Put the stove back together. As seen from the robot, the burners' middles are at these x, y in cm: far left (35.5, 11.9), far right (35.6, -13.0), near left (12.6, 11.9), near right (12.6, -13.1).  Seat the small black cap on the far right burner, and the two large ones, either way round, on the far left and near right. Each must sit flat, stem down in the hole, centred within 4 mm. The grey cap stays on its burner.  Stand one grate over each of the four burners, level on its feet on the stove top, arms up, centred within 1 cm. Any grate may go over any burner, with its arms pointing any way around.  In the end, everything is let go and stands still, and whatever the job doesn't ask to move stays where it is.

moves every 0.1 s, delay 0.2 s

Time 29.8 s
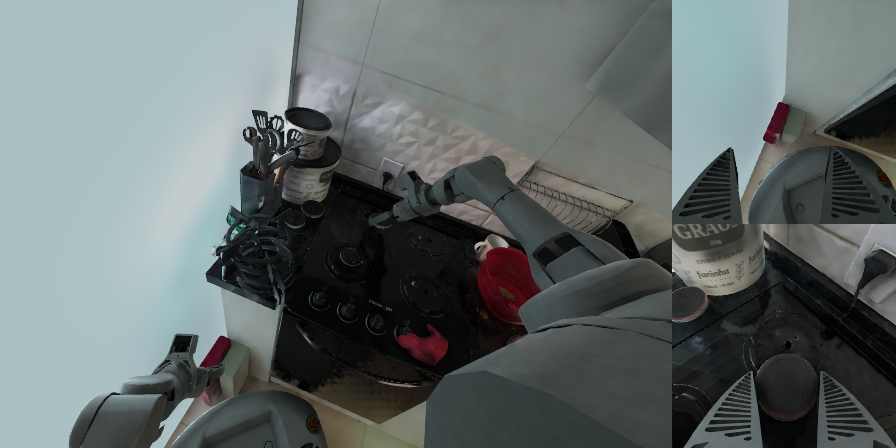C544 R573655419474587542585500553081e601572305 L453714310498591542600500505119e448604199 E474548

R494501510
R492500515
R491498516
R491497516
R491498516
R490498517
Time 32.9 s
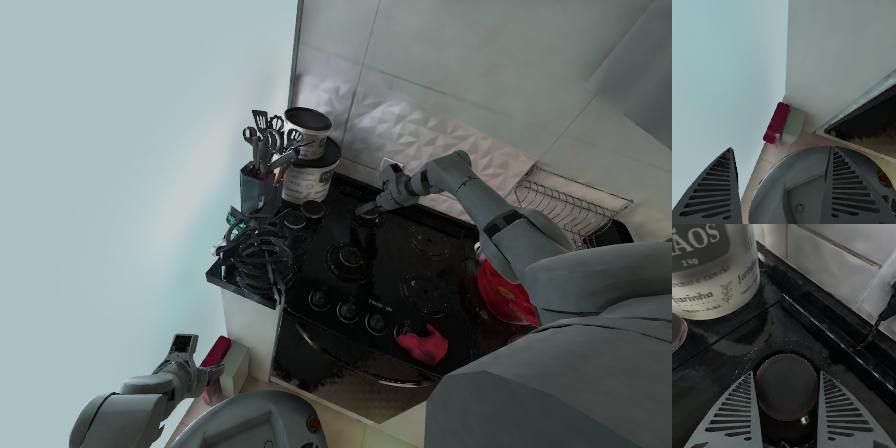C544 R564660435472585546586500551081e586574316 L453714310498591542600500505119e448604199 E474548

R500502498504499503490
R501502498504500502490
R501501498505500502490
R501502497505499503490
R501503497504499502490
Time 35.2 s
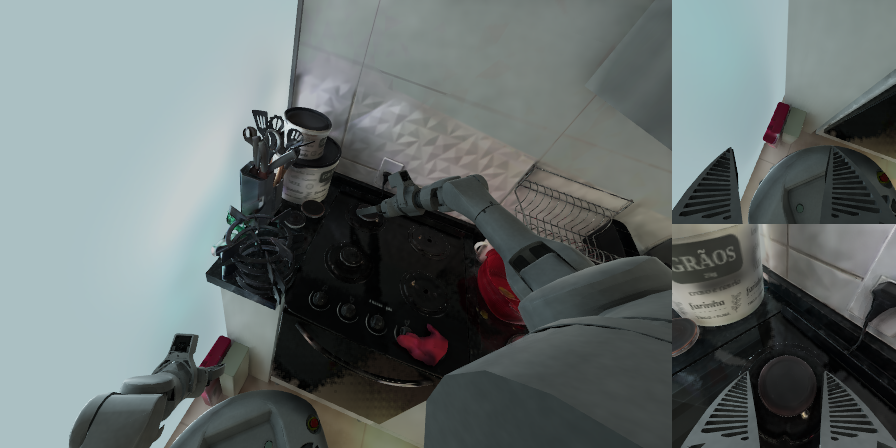C544 R565656433466576555586500552091e596578304 L453714310498591542600500505119e448604199 E474548

R504489494
R505489494
R503495496
R502500497
hold
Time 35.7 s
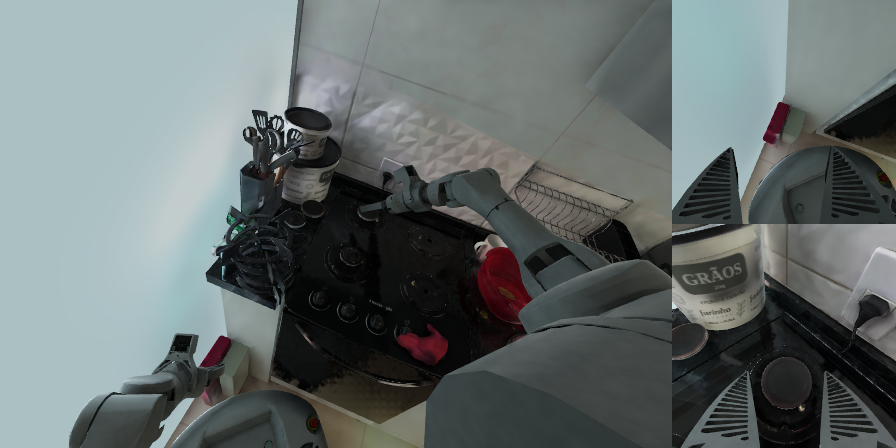C544 R567651431467577555586500552091e600576302 L453714310498591542600500505119e448604199 E474548

hold
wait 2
R502499501501500499500e502499499
R507498503503501496500e507496496
R512497504505501493500e513492493
R514498502506501490500e517489490
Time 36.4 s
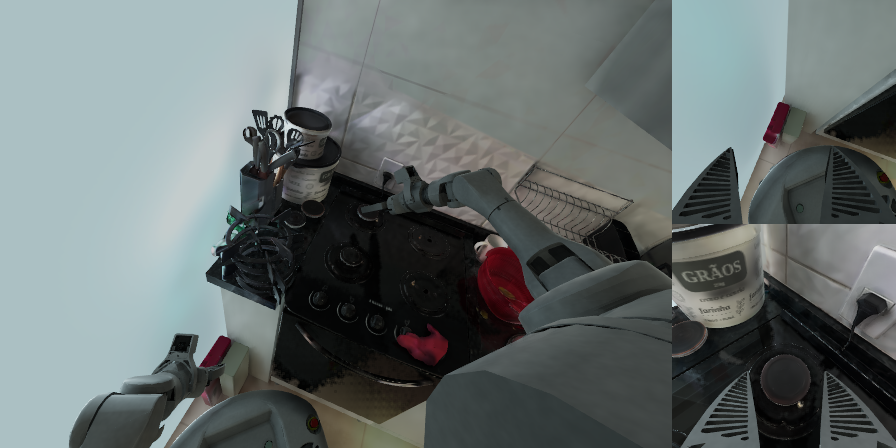C544 R568650431469576557586497551091e602574301 L453714310498591542600500505119e448604199 E474548

R515498500507502489500e519486488
R513498496507503490500e519485488
R511501492505503491500e517485489
R508504490503502492500e512487493
R504502493502501495500e508491496
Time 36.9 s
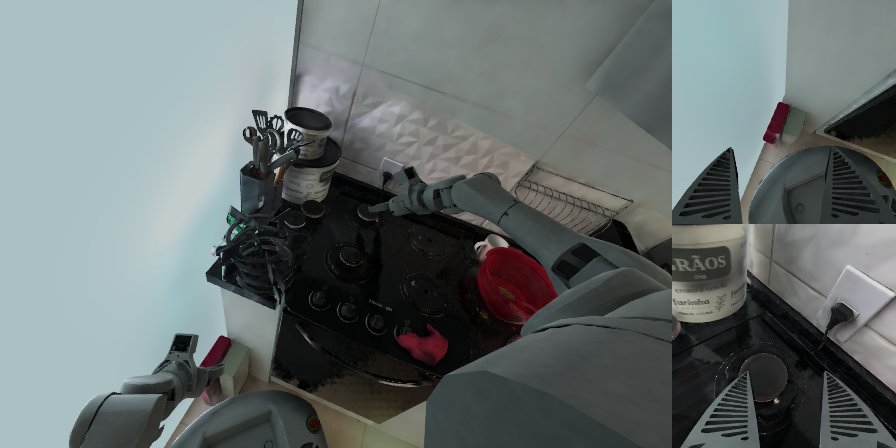C544 R575649431485574566587478544091e609569297 L453714310498591542600500505119e448604199 E474548

R501501497e503496498
R500501498
hold
hold
R498499502
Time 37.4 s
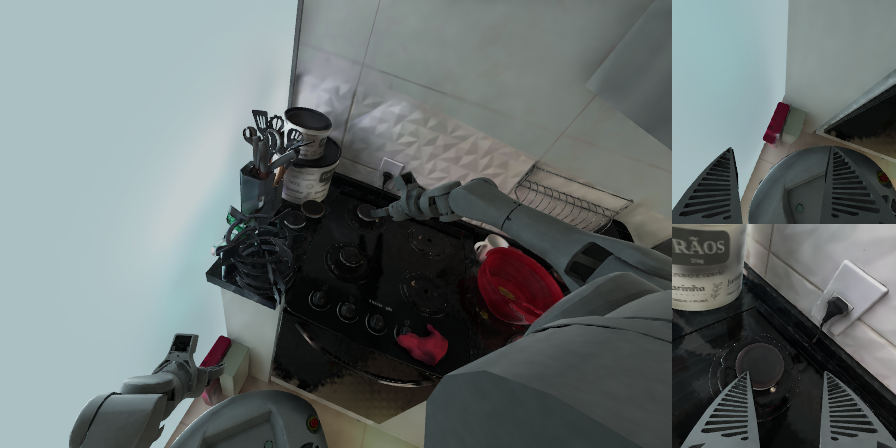C544 R577650429489573567586473543091e612566295 L453714310498591542600500505119e448604199 E474548

R498498502
R499499501
hold
R497500501e499500501
R489501502500500502500e497502503
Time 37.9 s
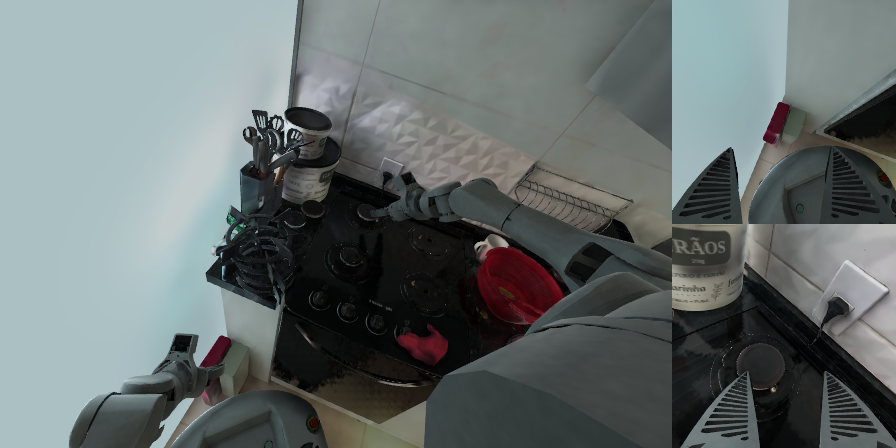C544 R576649429489573567586473543091e611566295 L453714310498591542600500505119e448604199 E474548

R477501504500502505500e495504506
R466501507501503508500e492506508
R456498510502504510500e489507511
R449496511502505511500e487507514
R442494512501506512500e484506518
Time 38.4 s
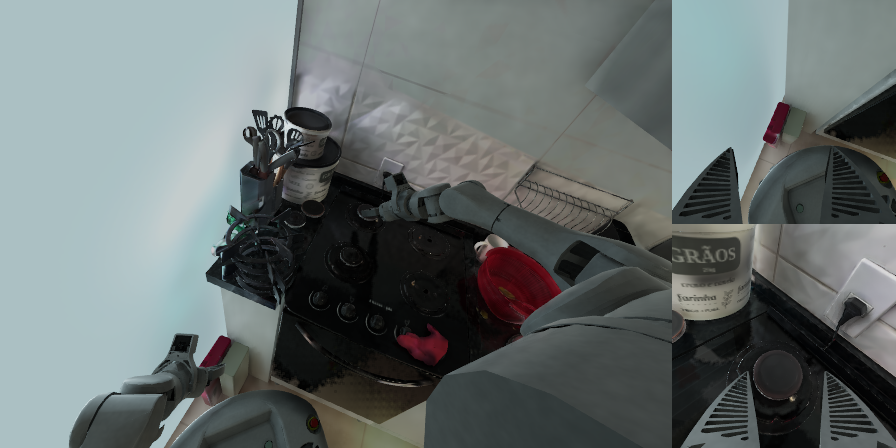C544 R565653429485572568590481540091e608568298 L453714310498591542600500505119e448604199 E474548

R438491512500507512500e481505521
R436486512499507512500e480503523
R437485509498507511500e479500525
R441486505498508509500e479496526
R445485502497508506500e479493527
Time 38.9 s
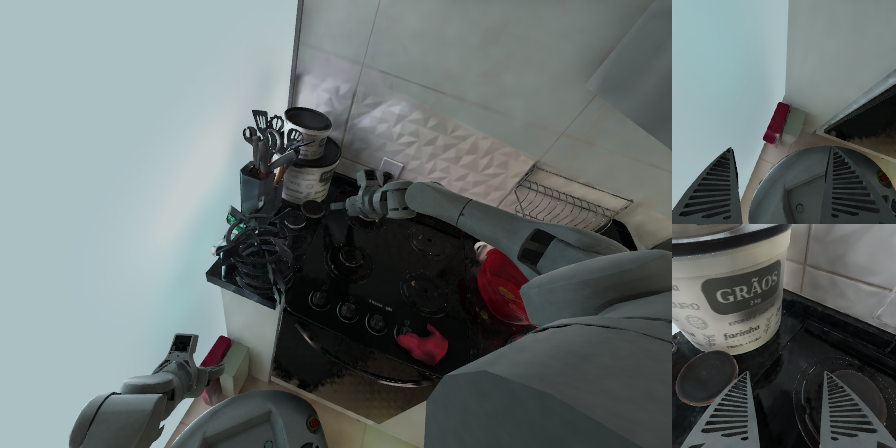C544 R536655430481573566596500528091e600570307 L453714310498591542600500505119e448604199 E474548

R452484500496507504500e478490527
R460483498496507503500e480487526
R470486495495507500500e482484524
R479486494495507498500e483482523
R486485495496506497500e486482520
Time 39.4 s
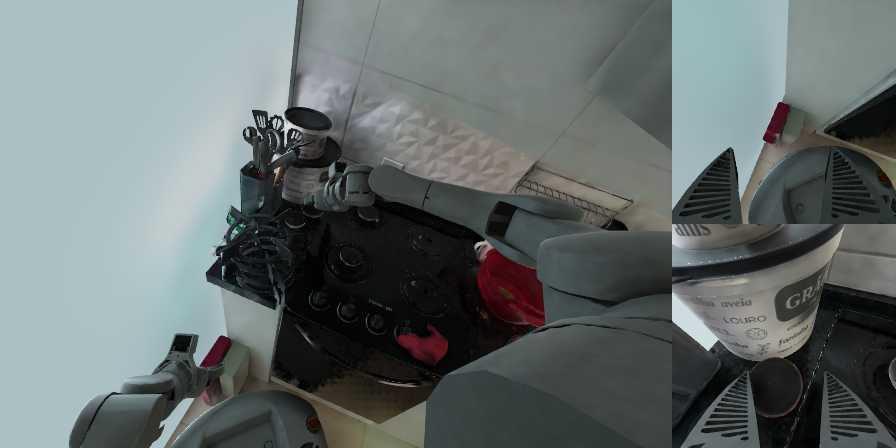C544 R517655423487579559599506513091e591566318 L453714310498591542600500505119e448604199 E474548

R493486496497505497500e489483516
R497489496498505497500e492485513
R500491497499504497500e494488509
R498491500e496493506
R498494501e498497503
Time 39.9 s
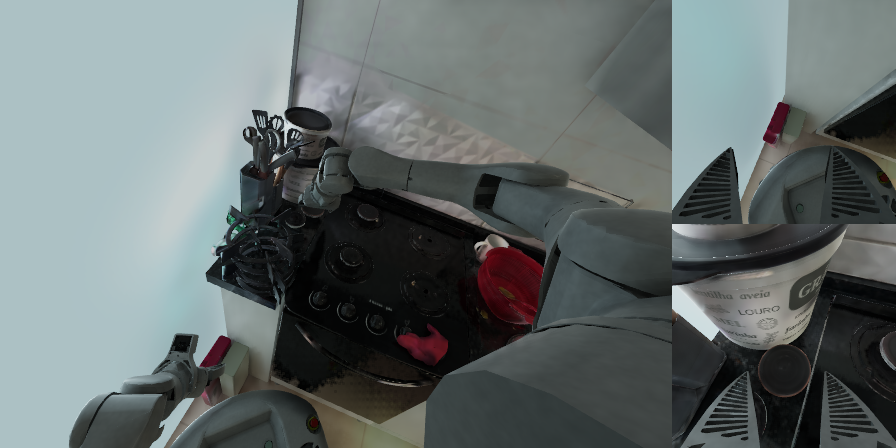C544 R516653419498584554600500503091e586560326 L453714310498591542600500505119e448604199 E474548

hold
hold
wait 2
R500505503
R499510507
R498513508
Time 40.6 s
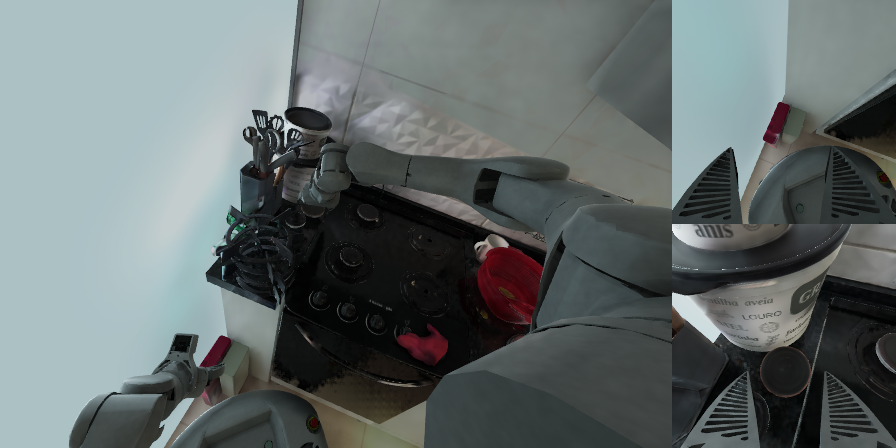C544 R515652419499584555600500503091e585558327 L453714310498591542600500505119e448604199 E474548

R499515507
R499515506e491499505
R499514505e491497505
R496503509
R497502507
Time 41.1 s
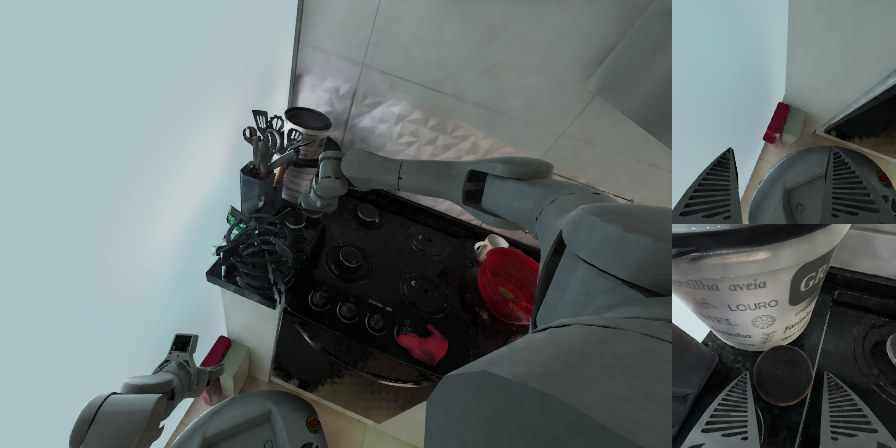C544 R516659423499584554600500503091e582559328 L453714310498591542600500505119e448604199 E474548

R498506505
R499504503
R499503500
R500502499
R500502498
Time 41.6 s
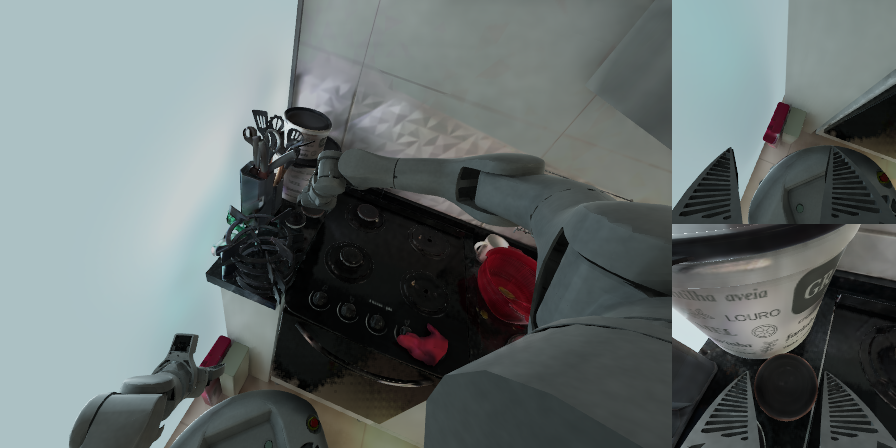C544 R515659425498584555600500502091e580559329 L453714310498591542600500505119e448604199 E474548

R500502498
R500503499499500500467
R500502499499500500467
R499502498499500500479
R499502498499499500479
R499502498499499500479
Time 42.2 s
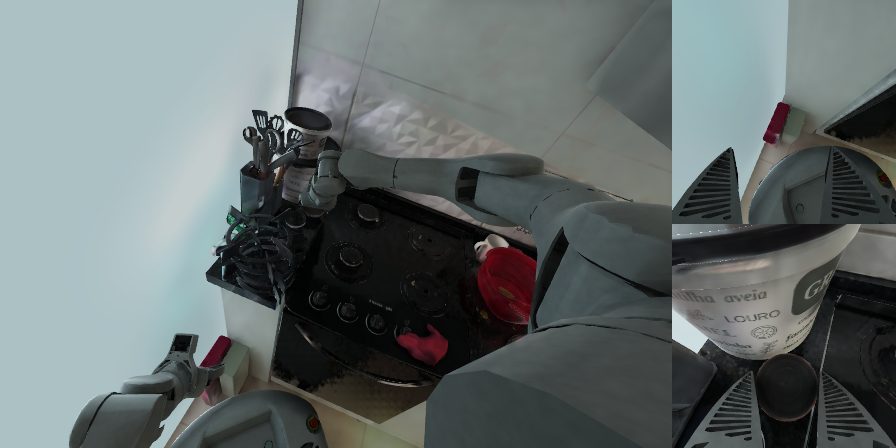C544 R515659426498584555600500502080e580559329 L453714310498591542600500505119e448604199 E474548

R500498496
R500495495
R500490495
R500485497e505487504
R499482498e505485504
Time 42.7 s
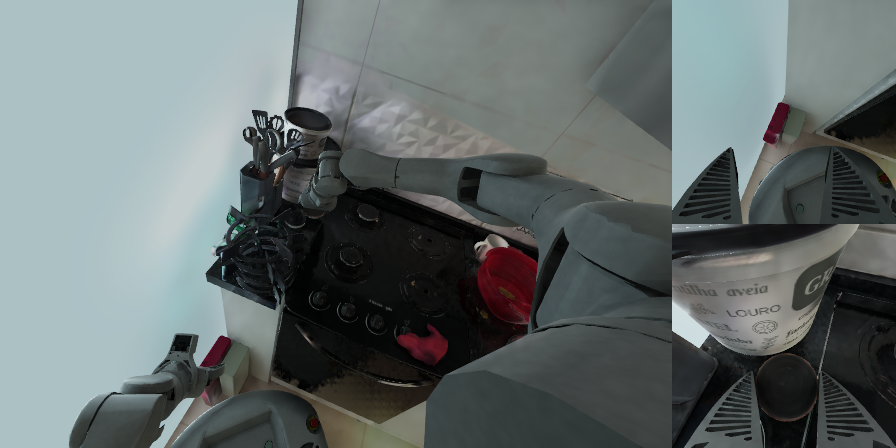C544 R515659424498584554600500503080e581558329 L453714310497591542600500505119e448604199 E474548

R498477502
R499481501
R500490501
R500495502
R499496503
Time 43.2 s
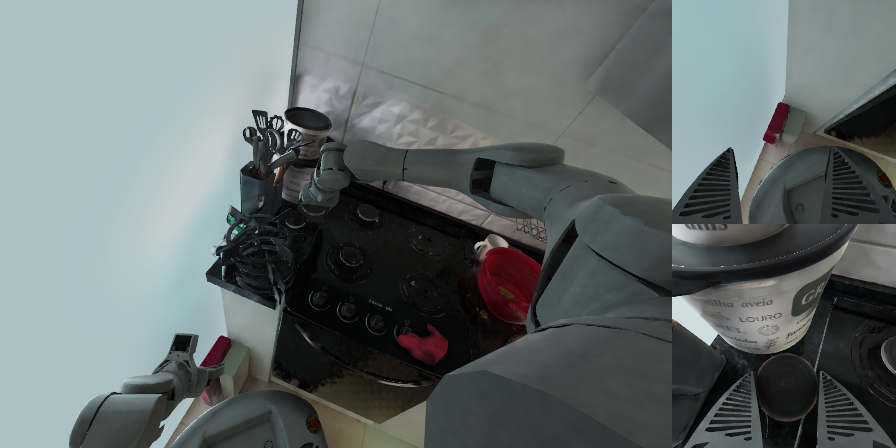C544 R515653421498584554600500504080e583554329 L453714310497591542600500505119e448604199 E474548

R499496503
R499496503
R499497502
R499497502
R499498502
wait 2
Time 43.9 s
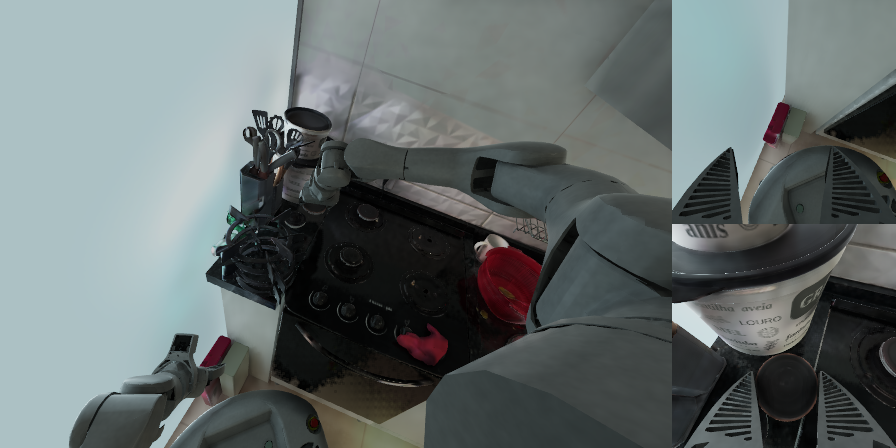C544 R515652422498584554600500503080e584554330 L453714310497591542600500505119e448604199 E474548

hold
R500494500
R500488500
R500488500
R501495499
R501499499
Re499496502
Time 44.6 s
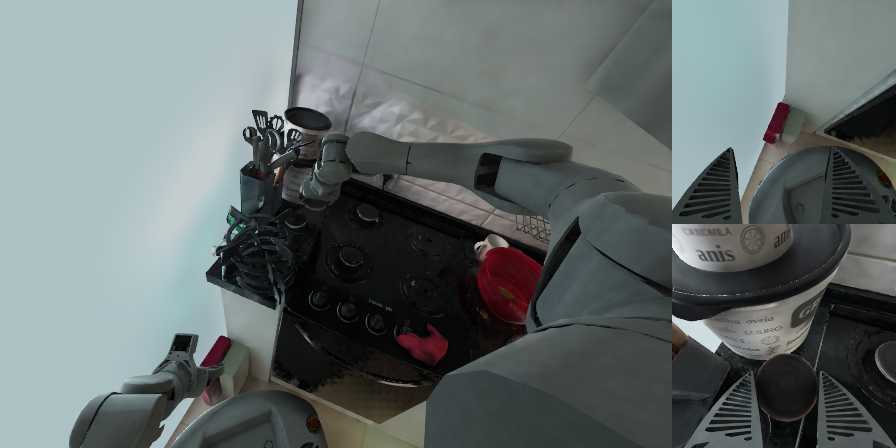C544 R515648423498584554600501502080e584552330 L453714310497591542600500505119e448604199 E474548

hold
hold
R498501499
R499502498
R499502499
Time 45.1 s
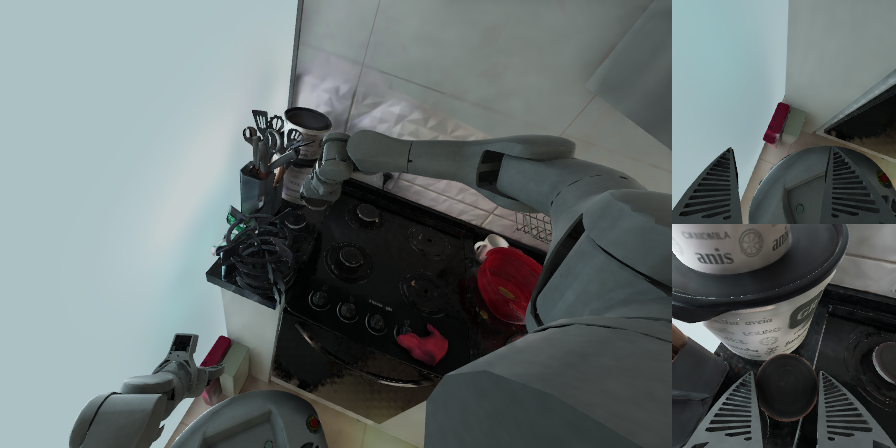C544 R515647422498584554600500503080e584551330 L453714310497591542600500505119e448604199 E474548

R500502499
R501502499
hold
hold
hold
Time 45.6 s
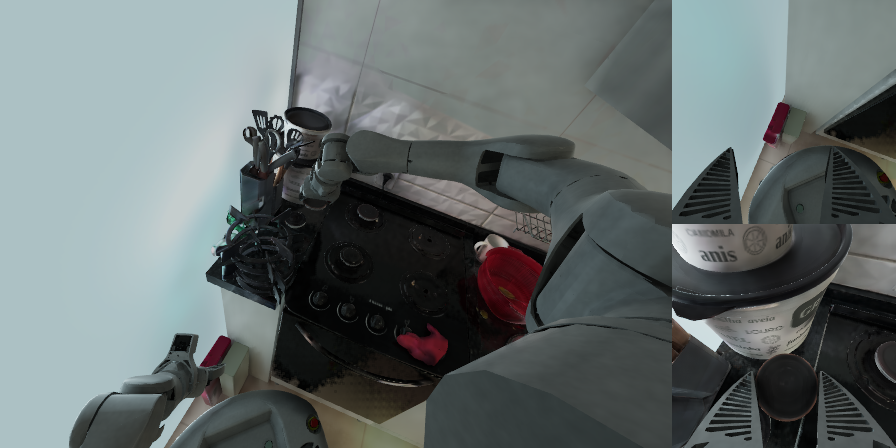C544 R515648422498584554600501503080e584552330 L453714310497591542600500505119e448604199 E474548

hold
Re499501500
R497501500e500503499
R493502499500499502490e501507497
R491505496499497504490e503510495
R491508493499496504490e505513492
R492510492499496504490e506515491
R493511491499496505490e507517489
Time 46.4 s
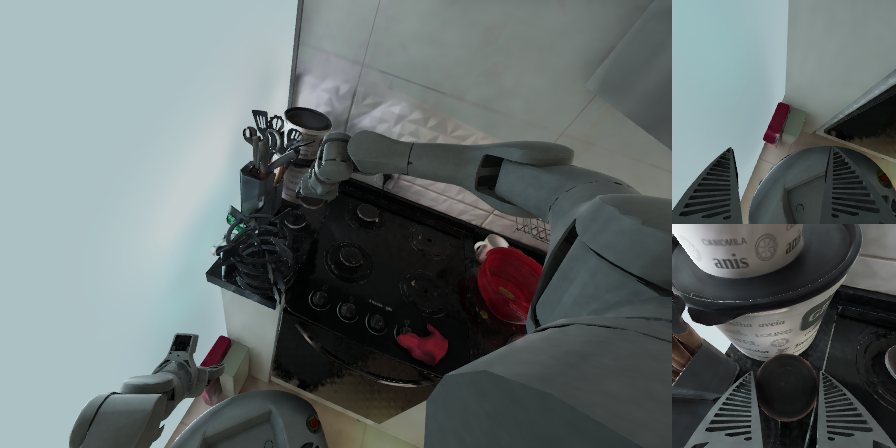C544 R510647423492583555600506506080e585555328 L453714310497591542600500505119e448604199 E474548

R497510492499496505490e508518487
R502511492499496504490e509518485
R508511492499497503490e511518484
R513511493500497503490e513517482
R519510494500496502490e515515480
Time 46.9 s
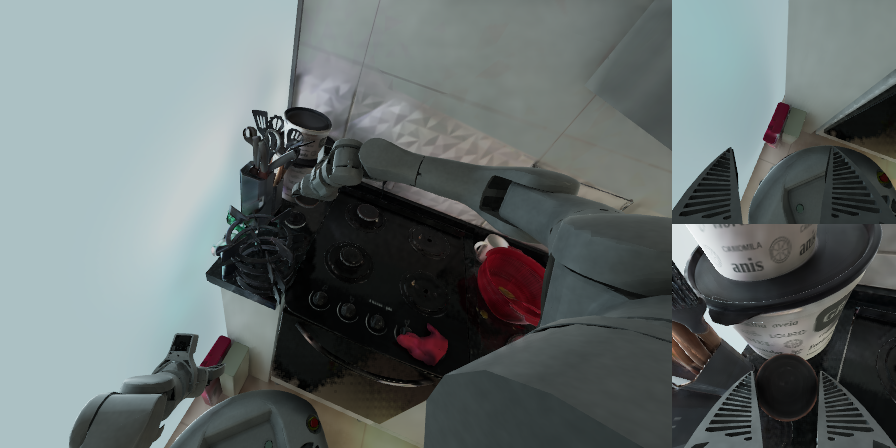C544 R508646423480581556598515512080e589562322 L453714310497591542600500505119e448604199 E474548

R527510494500497501490e517513479
R534508494501497500490e518512477
R539508493501497498490e519509476
R544509492501497496490e519506477
R547507492501497495490e520503477
